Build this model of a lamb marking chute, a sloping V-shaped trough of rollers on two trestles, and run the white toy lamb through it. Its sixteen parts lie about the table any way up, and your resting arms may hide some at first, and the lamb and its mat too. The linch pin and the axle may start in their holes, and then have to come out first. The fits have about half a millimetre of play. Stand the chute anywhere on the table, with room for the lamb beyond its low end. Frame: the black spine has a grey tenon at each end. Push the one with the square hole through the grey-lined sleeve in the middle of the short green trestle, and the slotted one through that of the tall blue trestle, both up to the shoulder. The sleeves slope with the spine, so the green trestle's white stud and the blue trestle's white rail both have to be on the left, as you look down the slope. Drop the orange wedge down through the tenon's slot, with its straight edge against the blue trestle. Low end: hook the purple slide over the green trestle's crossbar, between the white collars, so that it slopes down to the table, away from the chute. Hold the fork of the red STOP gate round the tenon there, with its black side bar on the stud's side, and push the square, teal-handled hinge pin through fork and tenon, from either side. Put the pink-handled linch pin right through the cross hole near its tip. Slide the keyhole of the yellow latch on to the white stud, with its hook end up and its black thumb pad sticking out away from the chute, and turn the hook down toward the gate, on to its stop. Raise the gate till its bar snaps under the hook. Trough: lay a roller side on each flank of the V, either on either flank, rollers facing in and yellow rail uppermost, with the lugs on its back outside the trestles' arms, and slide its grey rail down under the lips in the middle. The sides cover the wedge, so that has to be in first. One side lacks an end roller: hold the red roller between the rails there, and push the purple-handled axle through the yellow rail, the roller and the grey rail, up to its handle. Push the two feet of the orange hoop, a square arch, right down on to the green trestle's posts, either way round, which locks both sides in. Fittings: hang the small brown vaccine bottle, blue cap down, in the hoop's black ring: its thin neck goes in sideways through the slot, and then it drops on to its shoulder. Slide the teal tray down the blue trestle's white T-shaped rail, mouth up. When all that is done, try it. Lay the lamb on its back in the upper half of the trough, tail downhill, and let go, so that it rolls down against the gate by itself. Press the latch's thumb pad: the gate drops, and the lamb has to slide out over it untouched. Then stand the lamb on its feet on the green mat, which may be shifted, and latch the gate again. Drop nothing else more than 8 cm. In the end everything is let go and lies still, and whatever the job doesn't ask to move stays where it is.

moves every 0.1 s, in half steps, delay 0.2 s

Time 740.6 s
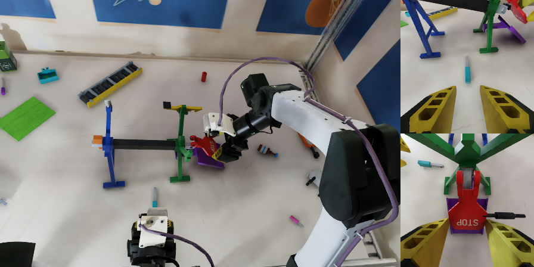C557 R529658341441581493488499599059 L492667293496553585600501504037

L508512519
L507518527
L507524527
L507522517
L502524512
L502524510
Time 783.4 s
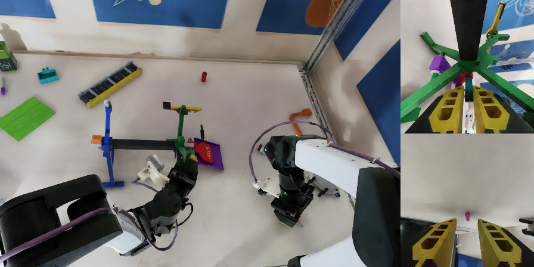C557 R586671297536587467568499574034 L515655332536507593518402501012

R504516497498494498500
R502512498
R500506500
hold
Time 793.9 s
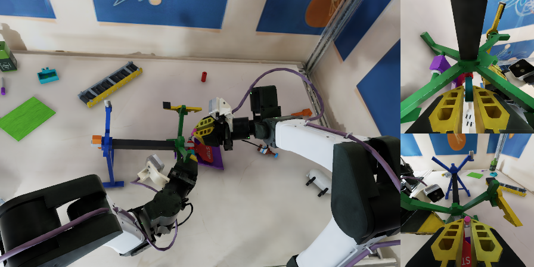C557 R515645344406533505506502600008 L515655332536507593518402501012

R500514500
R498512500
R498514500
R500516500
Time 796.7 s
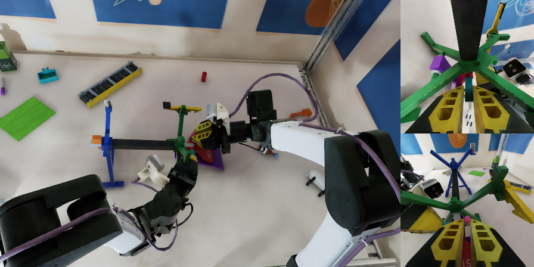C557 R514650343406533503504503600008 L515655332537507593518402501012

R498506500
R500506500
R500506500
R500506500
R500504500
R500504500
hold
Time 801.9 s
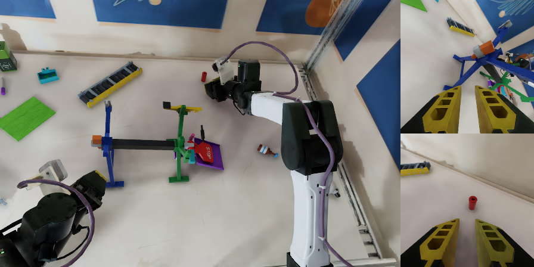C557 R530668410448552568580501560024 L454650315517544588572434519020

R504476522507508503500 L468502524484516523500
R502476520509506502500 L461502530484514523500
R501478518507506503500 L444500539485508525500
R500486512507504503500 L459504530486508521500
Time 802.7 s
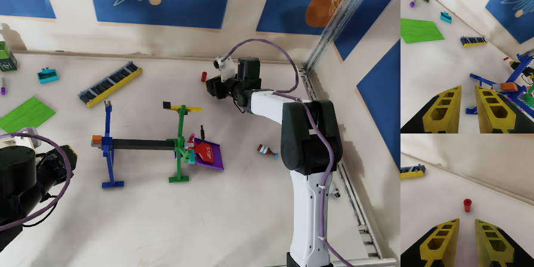C557 R531666412451551571582501557024 L435646327506555584584452526020

R498496502 L457506533483508520500
L452508536481506520500
L437504545482504522500
L452504536485504517500
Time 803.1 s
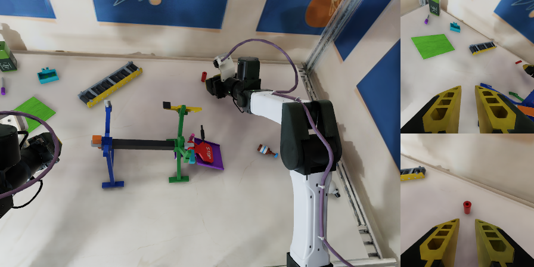C557 R531665412451549572582500557024 L425644334497559581588463530020

L452510534483506518500
L448514538481506518500
L436514547481504520500
L450512538483504516500
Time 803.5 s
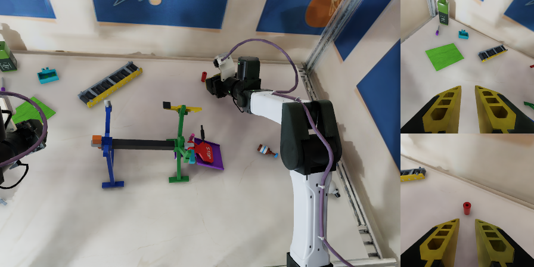C557 R531665413451549572582500557024 L415643340489562578590473534020

L450516538484504513500
L447518543482504514500
L435524551481502516500
L449524540482502512500
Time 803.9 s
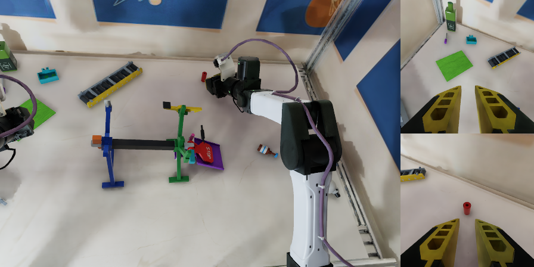C557 R531665413451549572582500557024 L405642347483565574592483536020

L451528542483504509500
L448532545483502509500
L437538555483502509500
L449538542485502507500
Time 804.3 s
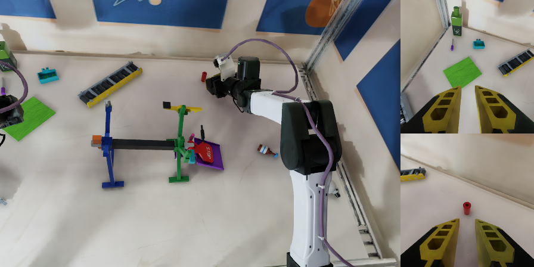C557 R531665413451549572582500557024 L396643355478567571592491537020

L451542544484502503500
L452546548486500501500
L446552559486500501500
L459556542485502499500
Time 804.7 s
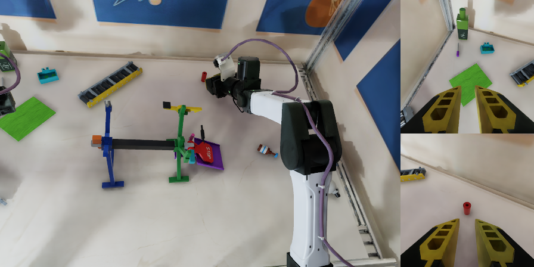C557 R531665413451549572582500557024 L387645363474568569592496539020

L473554528485502497500
L472558532485504497500
L462564546487502496500
L457570551487502496500
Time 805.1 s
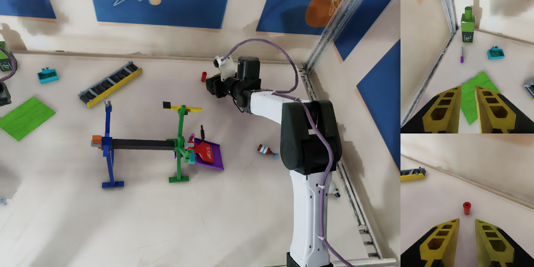C557 R531665413451549572582500557024 L381649370473570566592498539020

L464570537485502495500
L475562529487502494500
L483556526489504494500
L486554523489504494500
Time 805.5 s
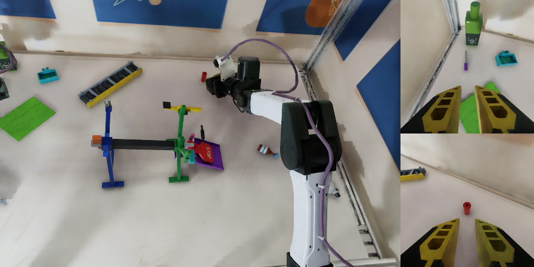C557 R531665413451549572582500557024 L374655378471571564591500541020

L487556517489504494500
L490556512489502494500
L491554508488502492500
L494552509488502492500
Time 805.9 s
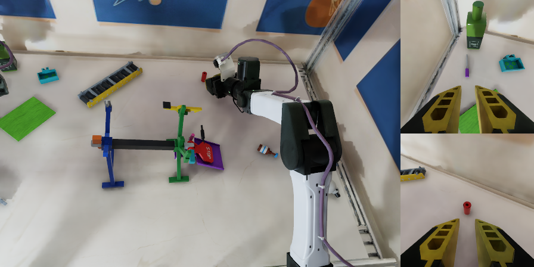C557 R531666412451549572582500557024 L371657381471571564591501540020

L492552510491502494500
L493554507491502494500
L494554503489504494500
L496548503491504494500
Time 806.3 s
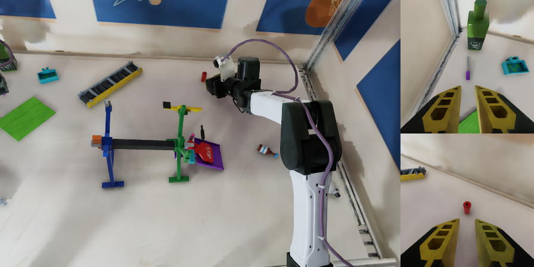C557 R531666412451549572582500557024 L370659383471572563591501541020

L498542500491502494500
L500540498491502494500
L502540500491502494500
L502542498490502492500
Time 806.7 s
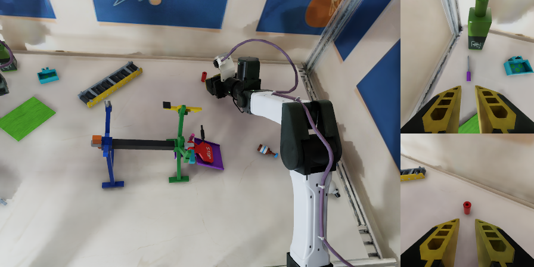C557 R531666412451549572582500557024 L369659384471572563591502540020

L501540496491502494500
L503528493493502495500
L502510498
hold
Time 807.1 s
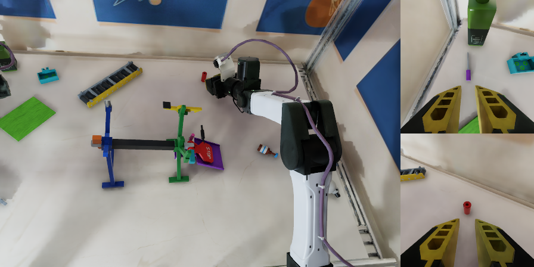C557 R531666412451549572582500557024 L369665383473575560592501540020

L501496504
L500496502
hold
hold
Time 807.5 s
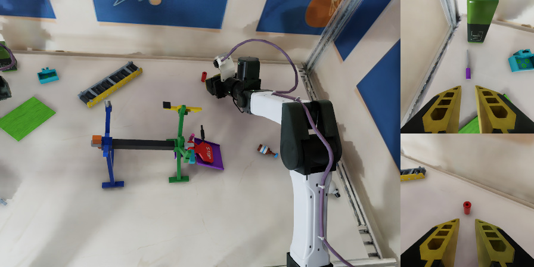C557 R531666412451549572582500557024 L369665383474575560592501539020

R495506507498500500517 L495512515502498500514
R492512514500500500517 L489524527504496499514
R491512516500500500509 L489528529504496499508
R484516523 L492528520
R481512528 L493516518
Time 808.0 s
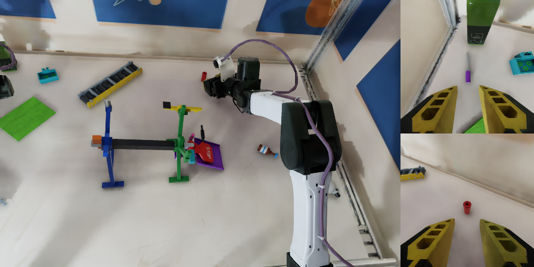C557 R531667413451550571582500557041 L369668386474576560592501539034

R485506525 L492502520506498501500
R486506523 L490500522509498502500
R490506522 L490504522506496501500
R492506522 L491506518506496501500
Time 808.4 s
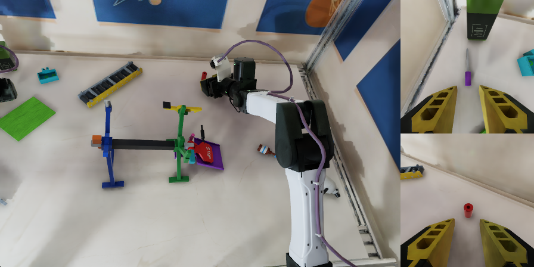C557 R528669415450549571582500558041 L368671387474576559592501539034

R492508520 L493506516506496501500
R492508520 L494504511
R492508522 L492502514506496501500
R492506522 L492502514506496501500
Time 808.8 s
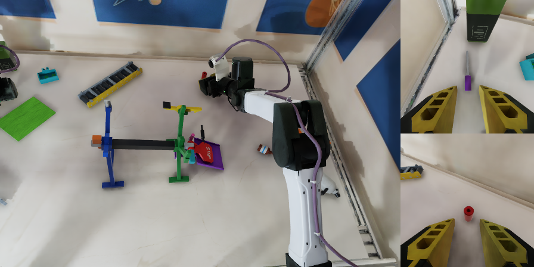C557 R527670417449549571581500558041 L368672388474576559592501539034

R492506522 L494498511506496501500
R496504519 L494496509506496501500
R497504515 L494496509506496501500
R500504512 L494496509506496501500
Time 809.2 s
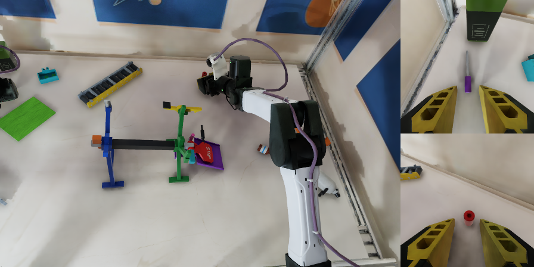C557 R525670418449549571581500559041 L367673389474576559592501539034

R500504512 L496496509
R500504512 L497498507
R500504512 L499498504
R502502510
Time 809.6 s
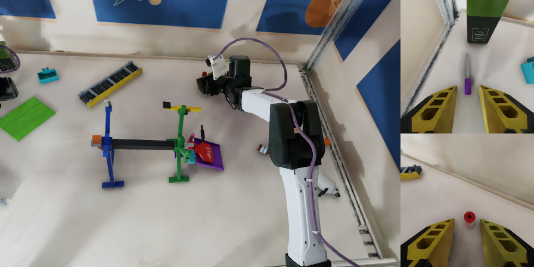C557 R525670419449549571581499558041 L367672390474575561592500540034

R501502506
hold
hold
hold
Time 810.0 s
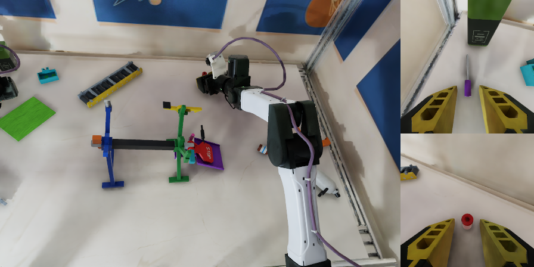C557 R526671420451549572582499557041 L367672390473574561591499540034

R500500500500500500467 L500502500498502500465
R500500500502498500467 L500502498498502500465
R500500500502500500484 L502502498498502500487
R500498500502500500492 L501502496498500500491
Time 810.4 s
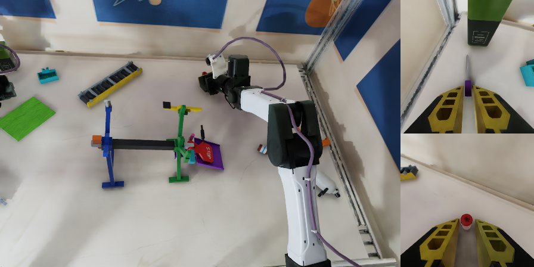C557 R526671420451550572582500557016 L367672391473574562591499540010

R500498500502498500492 L501502496498500500491
R500498500502498500492 L501502496498500500491
L501502496
L501504496
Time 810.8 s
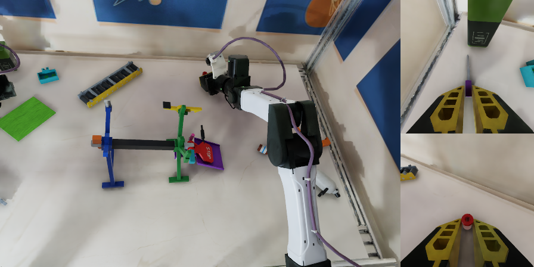C557 R526671420451550572582500557016 L367672390473574561591499541010

L501502496
L501504496
L501504496
L501504496
L501502496
L501504496
L501502496
L499502496
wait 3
L506488487495492497491
L510474476493484495491
L519462450490470492491
L531452427488458488491
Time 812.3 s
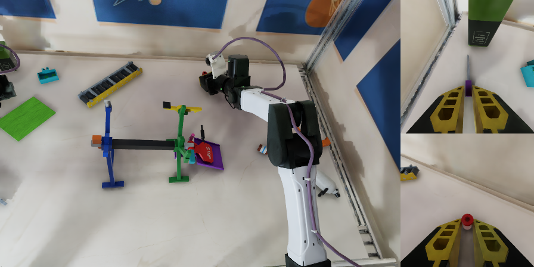C557 R525671420450549572582499557016 L366672390472575561591500542010

L528452435492462489491
L533446441496462491491
L536442442498462492491
L534444446499466494491
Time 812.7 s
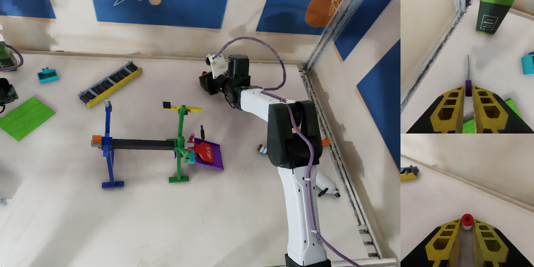C557 R525671420450549572582499557016 L371669380467580549583500556010

L526444464503474495491
L516452477506480497491
L518458456503468495491
L526458434501456496491
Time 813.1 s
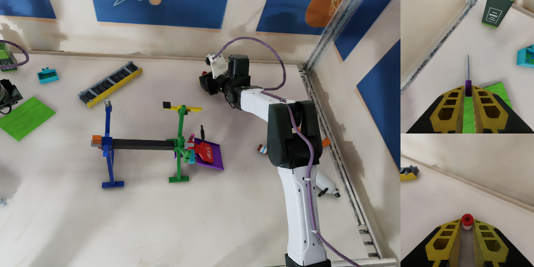C557 R525671420450549572582499557016 L376665374463582543576500565010

L526456444504462497491
L530452443506458501490
L530454435509454502490
L528462434507456503491
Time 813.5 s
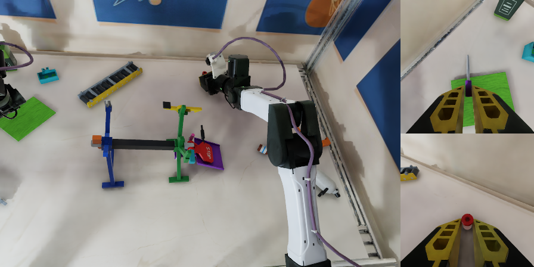C557 R525671420450549572582499557016 L381663365458584535565500576010

L536466432509460504491
L538470432509460506491
L544476422510460508491
L530474443510468508490
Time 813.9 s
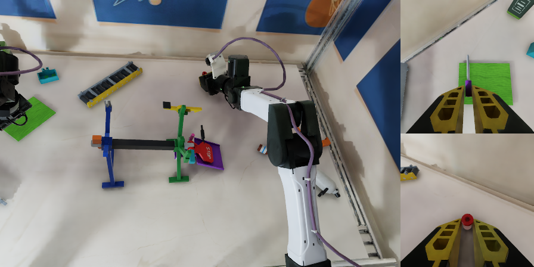C557 R525671420450549572582499557016 L387662355452583528551500586010

L523478449510470510491
L517482452510470510491
L521488441511466512490
L525488438512464512490
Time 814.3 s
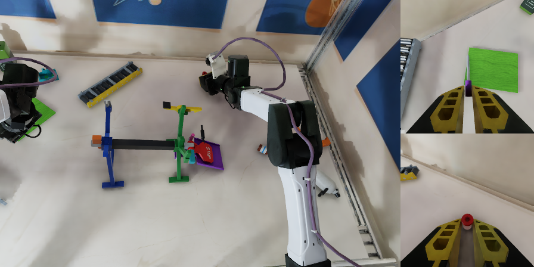C557 R525671420450549572582499557016 L393663347446581523540500592010

L527492438511468512490
L524494442509472513490
L521496449507478513490
L516494456504482511490
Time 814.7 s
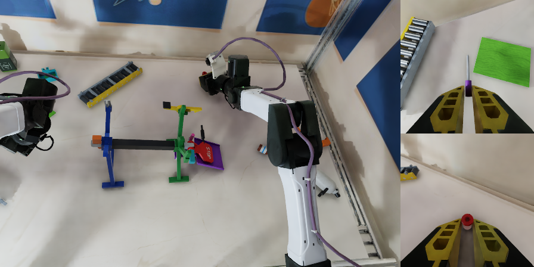C557 R525671420450549572582499557016 L400666339441578519529499596010

L510490466504486509491
L503490473504488509491
L500492478502490508491
L500496480500492508491
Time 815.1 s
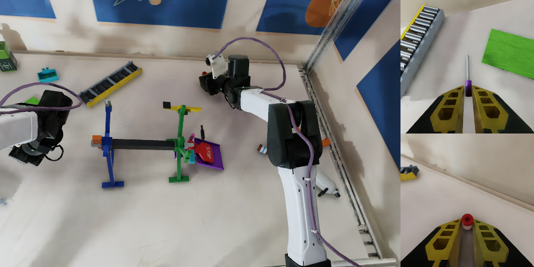C557 R525671420450549572582499557016 L403668335438577516524498597010

L499498482500494508491
L500504480497494507491
L500508480497494507491
L499506484497494507491
